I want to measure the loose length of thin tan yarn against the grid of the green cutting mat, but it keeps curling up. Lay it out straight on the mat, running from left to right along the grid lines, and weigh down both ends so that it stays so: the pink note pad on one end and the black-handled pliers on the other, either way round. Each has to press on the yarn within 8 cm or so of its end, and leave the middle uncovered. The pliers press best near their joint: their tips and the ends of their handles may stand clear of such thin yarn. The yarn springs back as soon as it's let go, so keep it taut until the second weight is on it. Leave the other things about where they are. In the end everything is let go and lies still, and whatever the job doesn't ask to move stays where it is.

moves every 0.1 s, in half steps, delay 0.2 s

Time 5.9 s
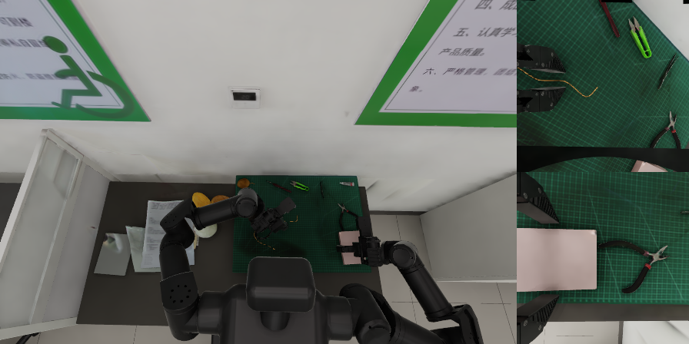C567 R603807289499599517600501505108e636723211 L529803316529594519555500416025e431740293

L498512500
R500500500 L500500500
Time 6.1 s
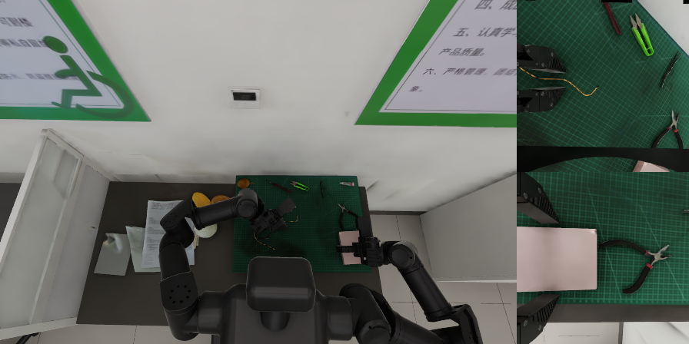C567 R603808288499599517600501505108e636723211 L529805316529594519554500416025e431739293

L500500500
hold
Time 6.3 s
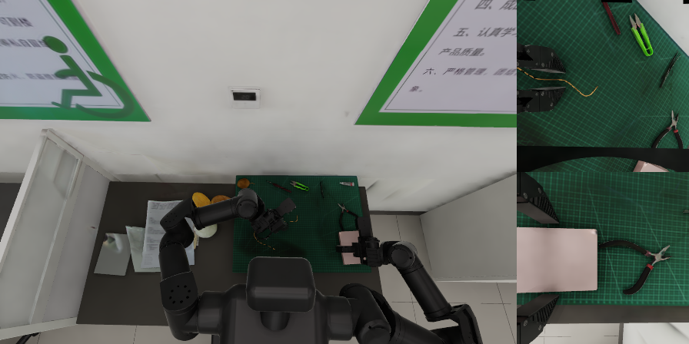C567 R603809288499599517600501505108e636723211 L529805316529594519555500416025e431739293

hold
R500500500500500500476 L500502500500500500475
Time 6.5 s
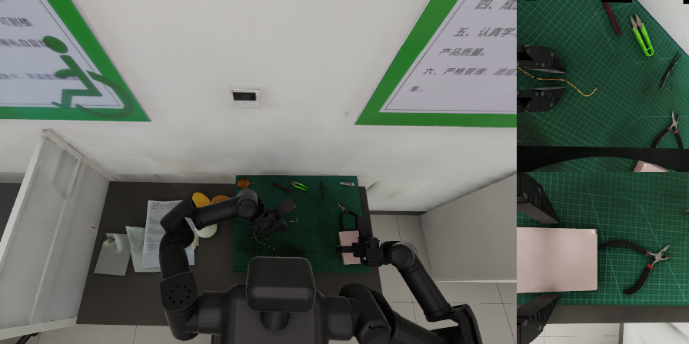C567 R603809288499599517600501505108e636723211 L529805316529594519555500416025e431739293

R500500500500500500476 L500502500500500500475
R500500500500500500479 L500502498500500500483
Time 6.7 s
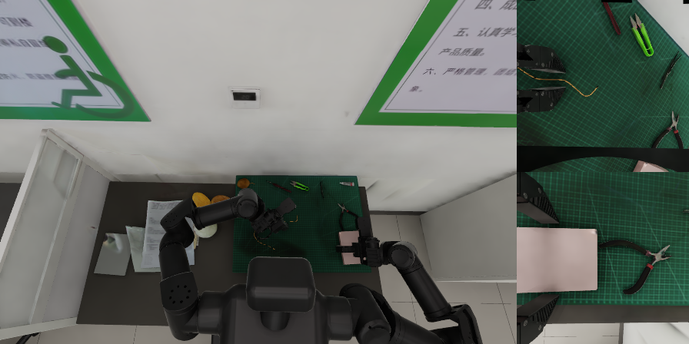C567 R603809288499599517600501505106e636723211 L529804316529594519555500416017e431739293

R500500500500500500489
R500500500500500500490
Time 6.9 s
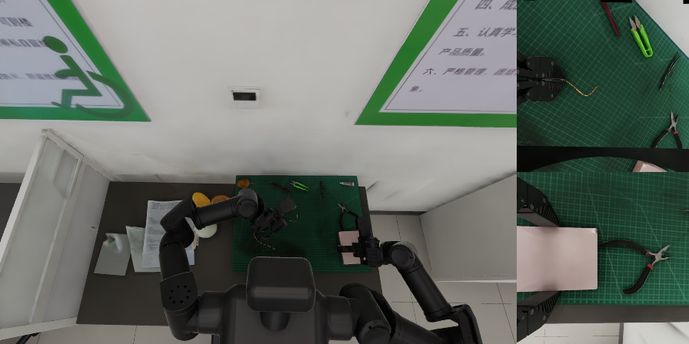C567 R603809288499599517600501505096e636723211 L529804317529594519555500416000e431739293

R500500500500500500490
hold
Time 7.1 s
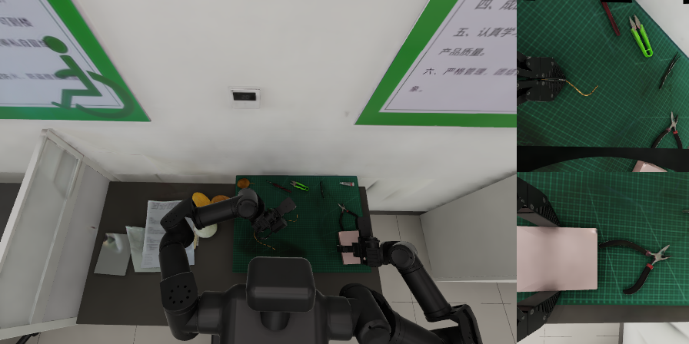C567 R603809288499599517600501505096e636723211 L529804317529594519555500416000e431739293

R500494500 L514498497500504500500
R500488500 L530494497500508500500
R500482500 L552494499500512500500
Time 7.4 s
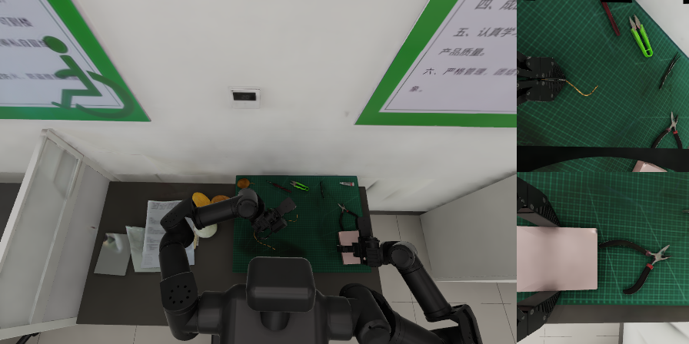C567 R603808288499599517600501505096e636723211 L529804316529594519555500416000e432739294

R498476500 L566494504502512500500
R498482500 L548494504502508500500
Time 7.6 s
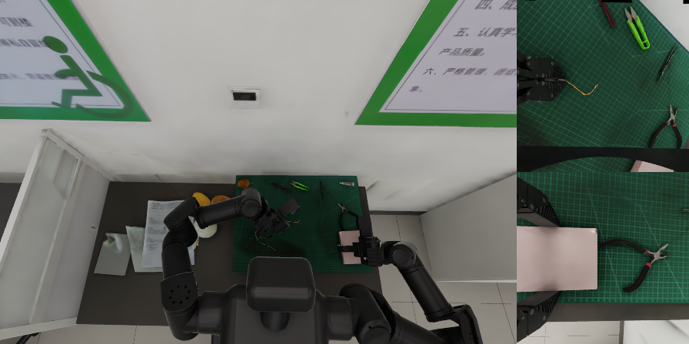C567 R603807288499599517600501504096e636723211 L533804315530594517552499414000e436739295

R498484502 L546498504500508500500
R496480502 L558500505500512500500
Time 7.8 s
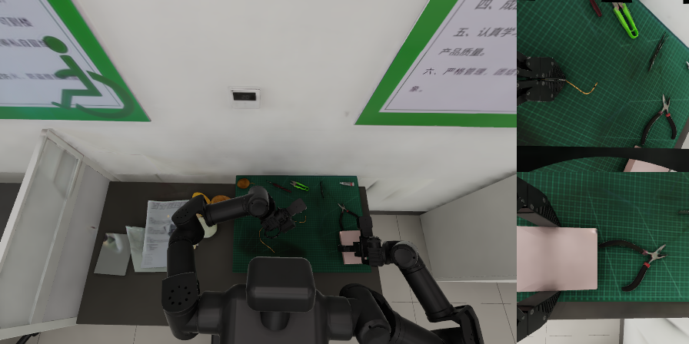C567 R603805288499599517600501504096e636722211 L540804315531594516548499412000e441738297

R498484504 L550496501502510500500e544472520
R495488510 L544498506502508500500e541468518
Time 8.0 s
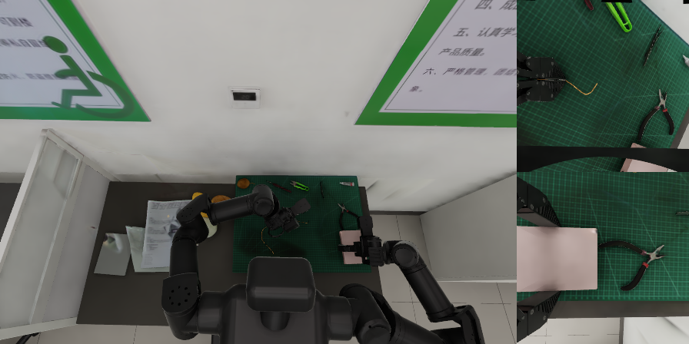C567 R603803289499599517600501504096e636721211 L547804315532594514543499410000e447736298

R491486513 L551500509502510500500
R493490511 L540496506502506500500
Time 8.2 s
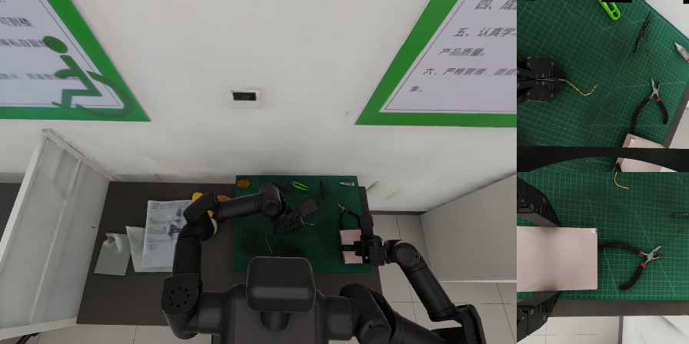C567 R603802289499599517600501504096e637721212 L550804315532594514541499409000e451734300

R491496513 L522498504502504500500
R486498517500502500490 L522500506500504500500
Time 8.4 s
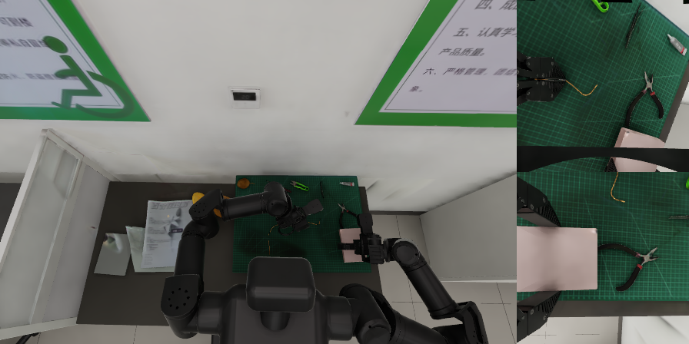C567 R602801290499599517600501504096e638720214 L555804315533594513538499408000e455732301

R486498521 L518498502500504500518e517480508
R486498519 L506498505502502500518e505480509
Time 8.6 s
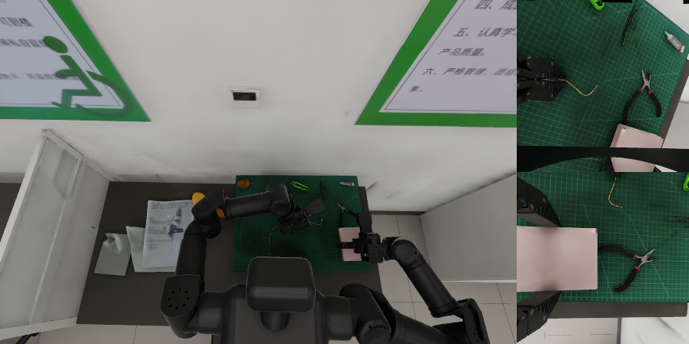C567 R601801292499598517600501504096e638719216 L557804315533594512537499407000e458731301

R491498515500502500490 L497486506502496502522
R493500509 L496478504500494504514
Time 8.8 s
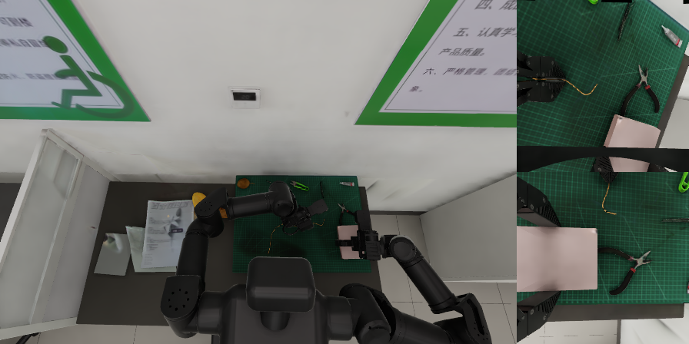C567 R600801294499598517600501503096e639718218 L559804315533594511536499407007e459730301

R495500506 L500474504500494504508
R495500506 L501476506500494502500
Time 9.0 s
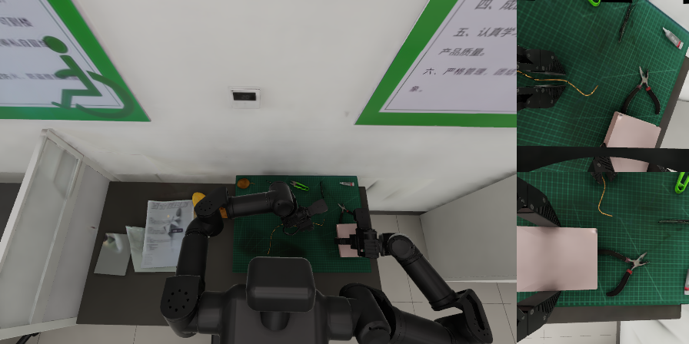C567 R599801295499598517600501502096e640717220 L558804314531594512537499407020e460729302

R497498506 L502480504500496502500
R498498504 L499482506500496502500e503478508
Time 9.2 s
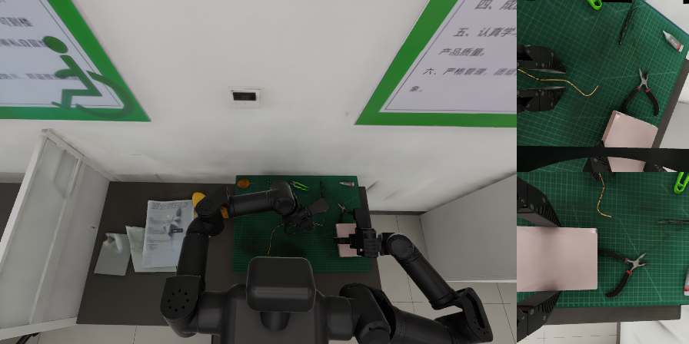C567 R598801296499598517600501502096e640717221 L558802314530595512539499408025e460728302

R495500506 L502480504500496502500e503476510
R495500506 L497482508
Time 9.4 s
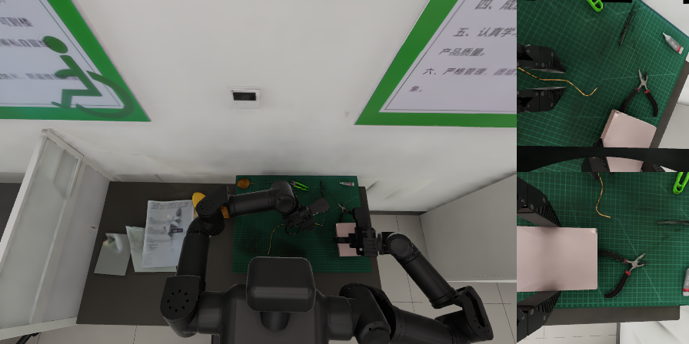C567 R598801296499598517600501502096e640717222 L558800314529595511541498409025e461727303

L499488506502498502500
L502494504
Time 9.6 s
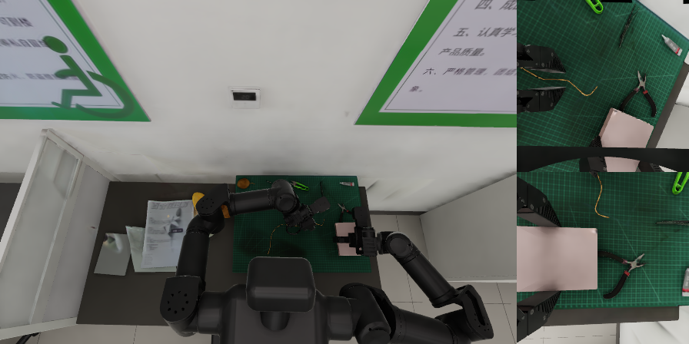C567 R598801297499598517600501502096e640716223 L558798314527595512542499409025e461725303

L502496504
L502496504
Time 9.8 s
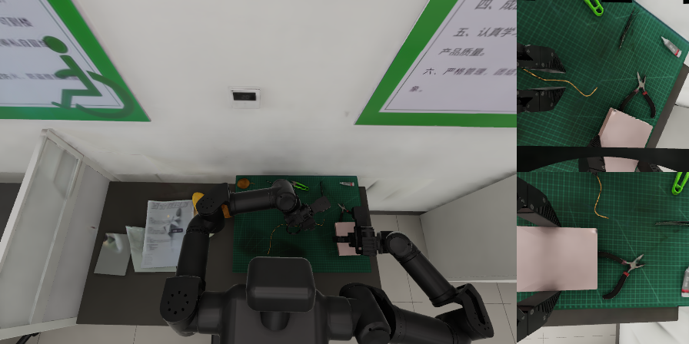C567 R598801297499598517600501502096e641716223 L558798314527596512542500409025e461724304

L502496504
L502496502
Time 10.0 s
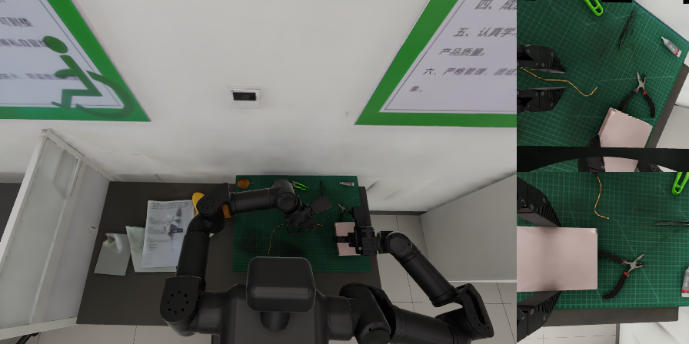C567 R597801297499598517600501502096e641716223 L558798315527596512542500409025e462724304

hold
hold
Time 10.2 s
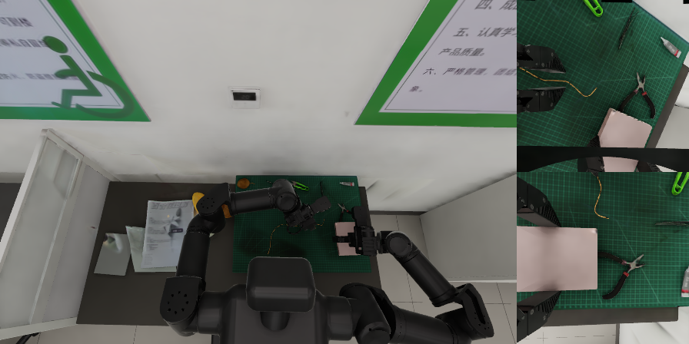C567 R597801297499598517600501502096e641716223 L558798315526596512542500409025e462724304

L481500488500490500511
L462500474498482500511
L448506459496476502508
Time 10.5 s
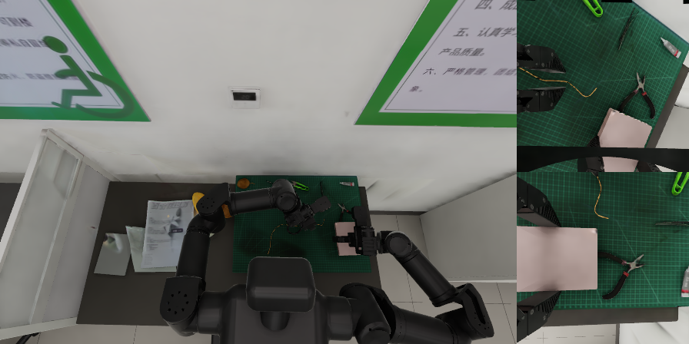C567 R597801297499598517600501502096e641716223 L557797315526596513543501410026e461725303

L444504453496474502500
L452504455496480500500
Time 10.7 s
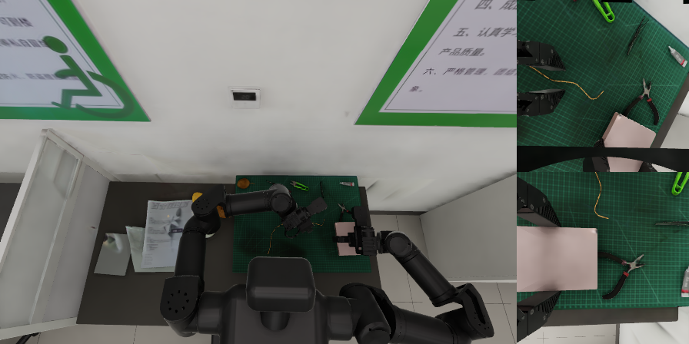C567 R597801297499598517600501502096e641716223 L551797312524596516553501415035e454729302

L450506455496480500500
L444504453496476502500
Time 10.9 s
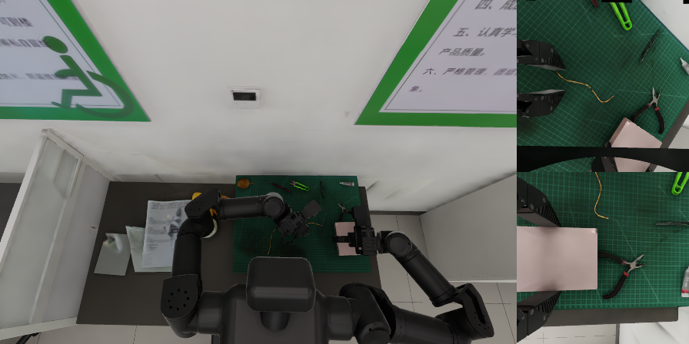C567 R597801297499598517600501502096e641716223 L547797309523596516558500419035e450731301

L450504455496478502500e447502491
L452504455496478502500e448494493
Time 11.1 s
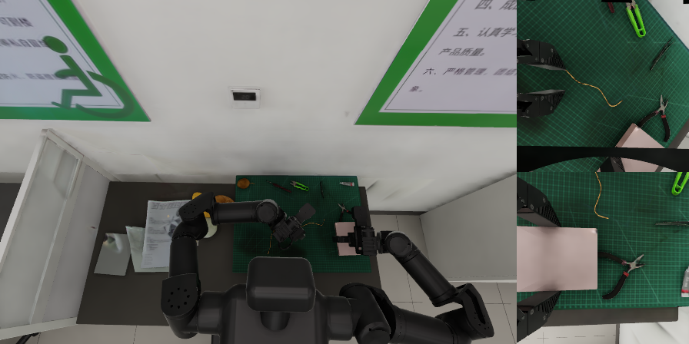C567 R597801297499598517600501502096e641716223 L541798305521596517565500424035e444734299

L442502459498476502500
L448504457498480502500
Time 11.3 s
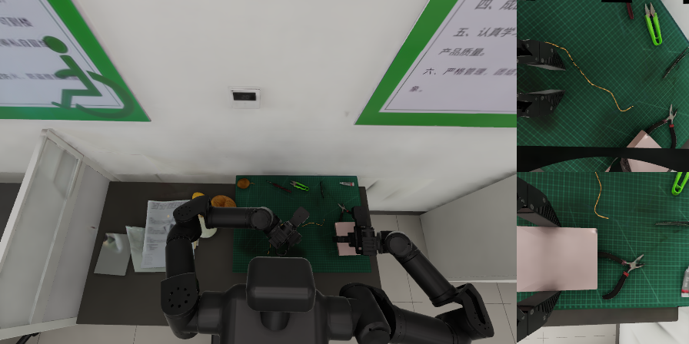C567 R597801297499598517600501502096e641716223 L535798300518597518573499432035e437735297

L450506453496480502500e457502484
L450504455496478502500e457494488
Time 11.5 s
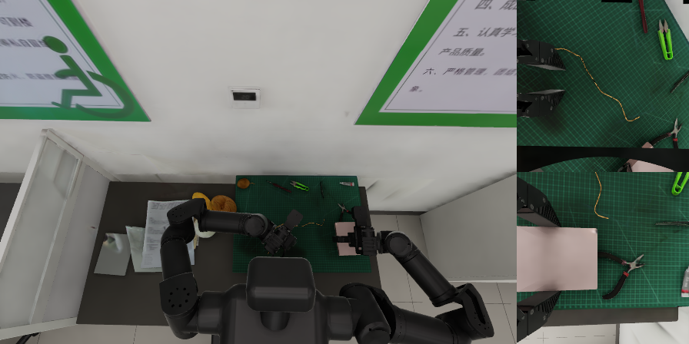C567 R597801297499598517600501502096e641716223 L529798297516597519579500438035e432736296

L449504461498480502500
L472502473498488500500
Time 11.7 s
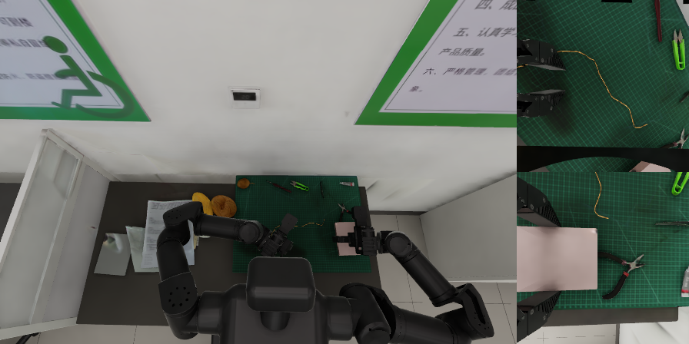C567 R597801297499598517600501502096e641716223 L524799293513597519584499445035e428736294

L476502474498490502500e486486503
L476502480498490502500e485476509
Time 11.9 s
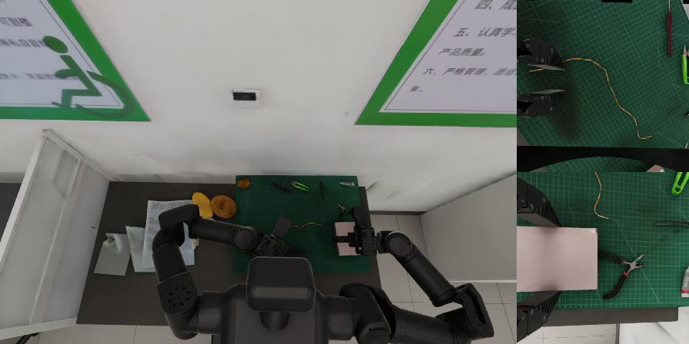C567 R597801297499598517600501502096e641716223 L522798291513597520586499449035e425736293

L474502482500492502500
L477502486500492502500
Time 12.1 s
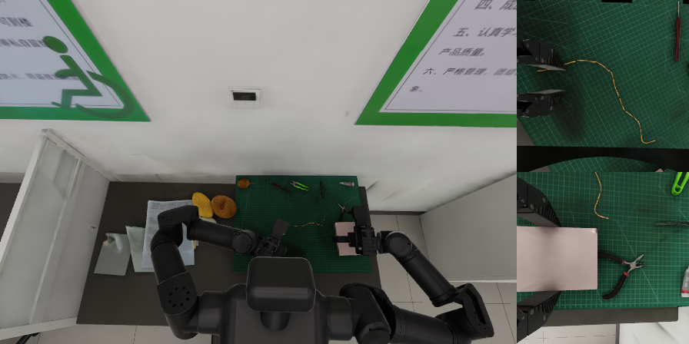C567 R597801297499598517600501502096e641716223 L519799288511598519588499453035e424735293

L484502482498494500500e491480507
L485502485498494500500e495472514
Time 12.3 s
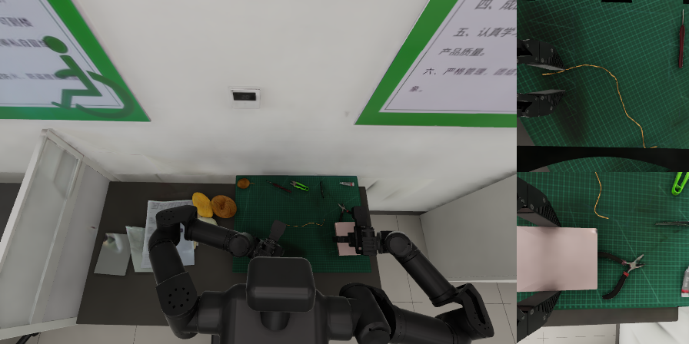C567 R597801297499598517600501502096e641716223 L517799287510597520589500455035e423734293

L483500492500494502500
L485502491
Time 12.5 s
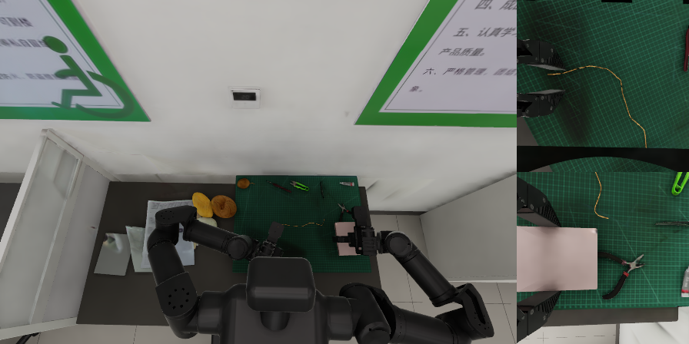C567 R597801297499598517600501502096e641716223 L515799286510598519591499458035e422732294

L487502491500496500500e499478510
L489502489e503470516
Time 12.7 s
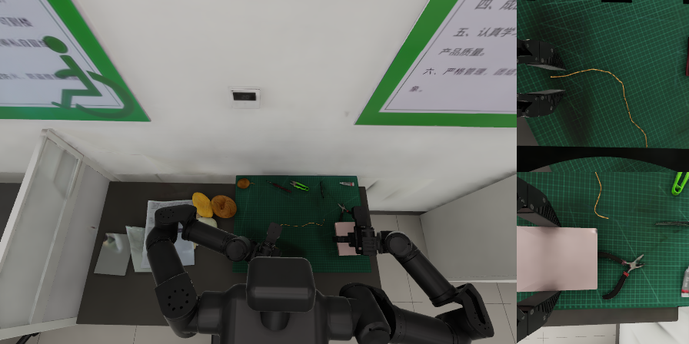C567 R597801297499598517600501502096e641716223 L514799285509598520591500459035e421731294

L492498495
L498500496
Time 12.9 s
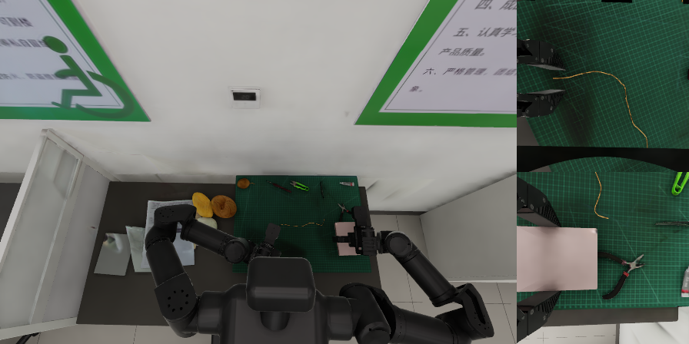C567 R597801297499598517600501502096e641716223 L513799284509598519592499461035e421729295

hold
hold
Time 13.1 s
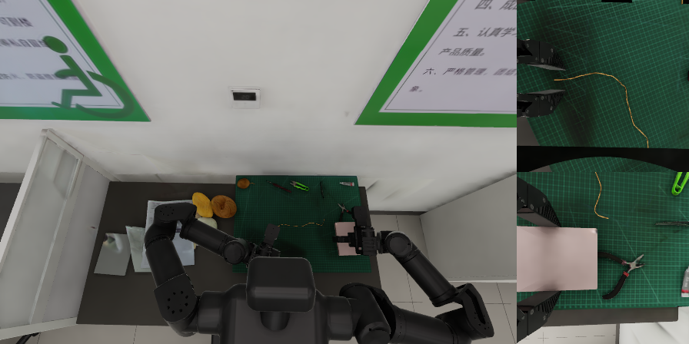C567 R597801297499598517600501502096e641716223 L513799284509598520592500461035e421728296

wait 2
R481500512504504498490 L502512504500496500489
R462502525508510499490 L503524508500494500489
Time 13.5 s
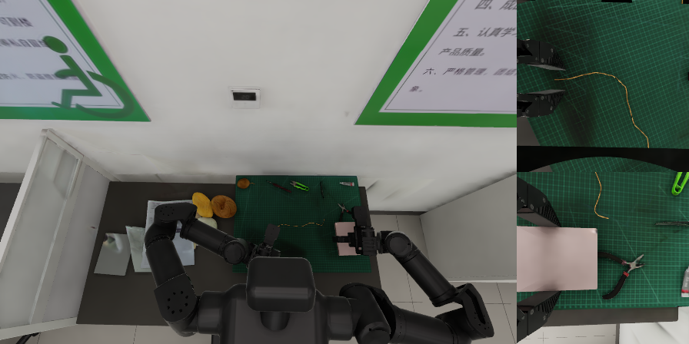C567 R597801297499598517600501502096e641716224 L513799284509598520592500461035e421728296

R445502533510510499490 L501528506498496502491e513488511
R440504539512510499490 L500524502e514478517
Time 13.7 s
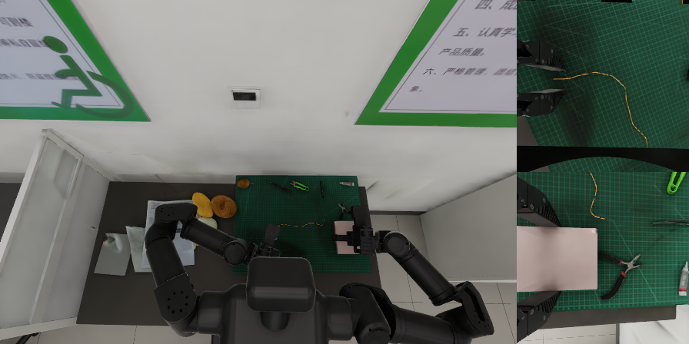C567 R595801299500598519600500499096e641715225 L513800285509598520592499462030e422728296

R449502531510506497490 L497516508
R455506534498498498490 L497514506
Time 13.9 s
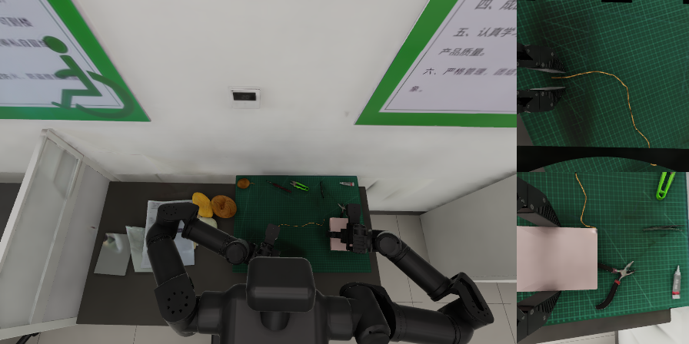C567 R588801304501597524600501492096e642712232 L514803285508598519593499463025e423727297

R449506550492492499490 L500510504
R442502561495492506490 L500508500e513476515
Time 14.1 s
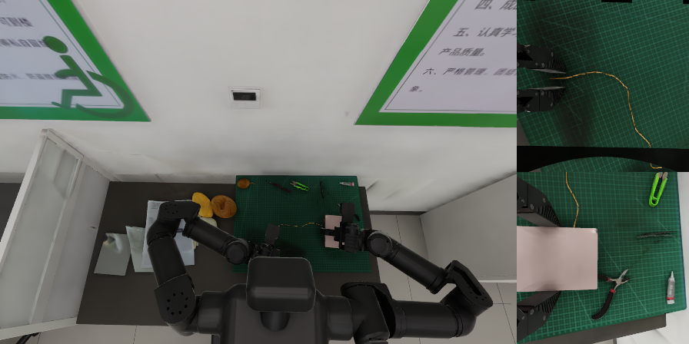C567 R585803305504597523600498493096e640717238 L513805285508598519593500463024e424726298

R451508558495492506490 L498506500e514468519
R466524547492494501490 L494504501
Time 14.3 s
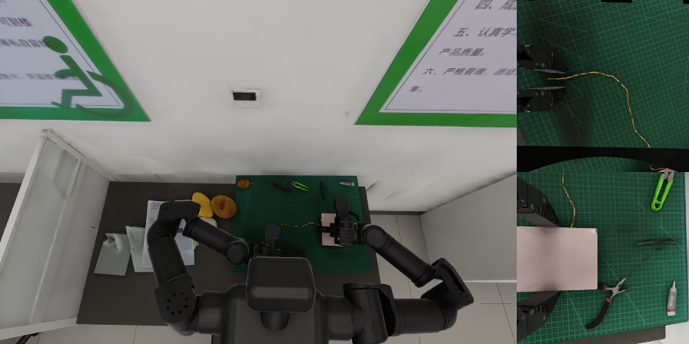C567 R581803309503598521600498495096e637725240 L514805285508598519593499463024e424725298

R475526530496496502490e478520540 L494504499
R487518513e498494518 L496504500
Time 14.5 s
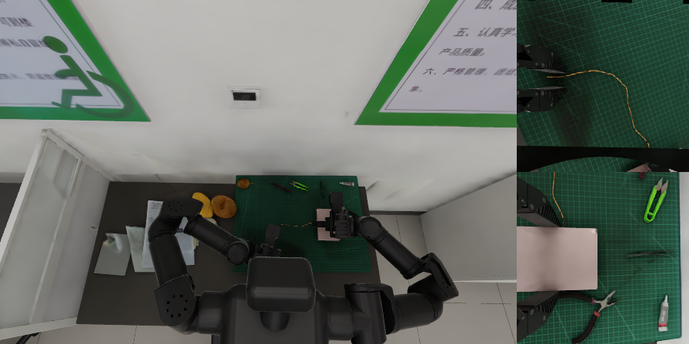C567 R577806315501598517600499498096e632732247 L514805285509598520593499463024e426723300

R504510502500500498514 L494504499500500502476e509482509
R502504500500500500514 L494504499500500500476e509480509
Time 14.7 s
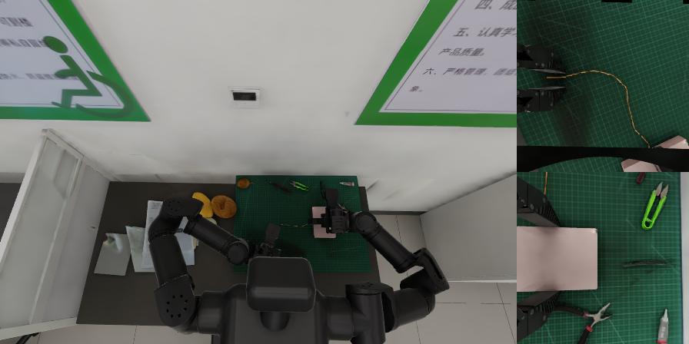C567 R575808316500599517600500499096e631734249 L514805285509598520593499463024e426722301

R502500502500500500512 L496504498500502500483
R502500500500500498507 L496506496
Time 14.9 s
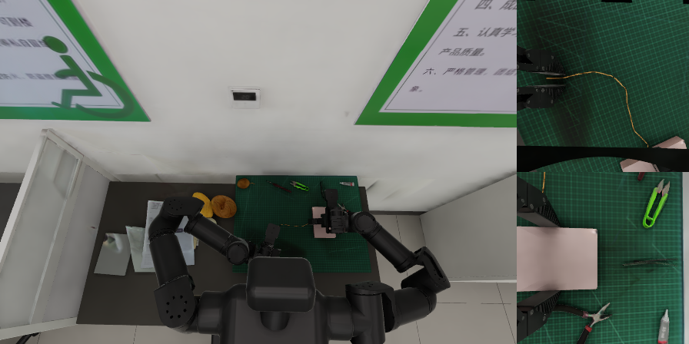C567 R575808316500599517600500498101e631733250 L514805286509598520593499463001e427720301

L498504496
L498504496
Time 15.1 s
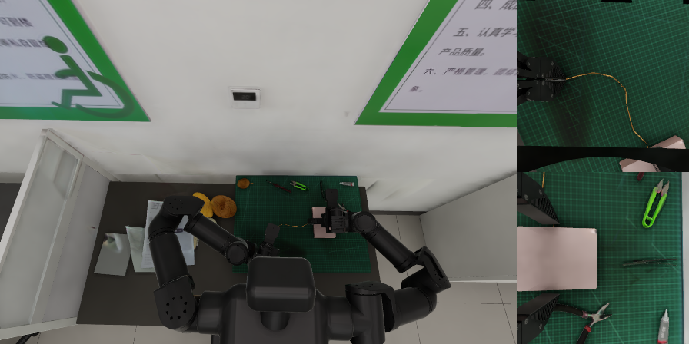C567 R576808317501599517600499498108e631733250 L514805286509598520593499463000e427719302

L498504496
L496504496
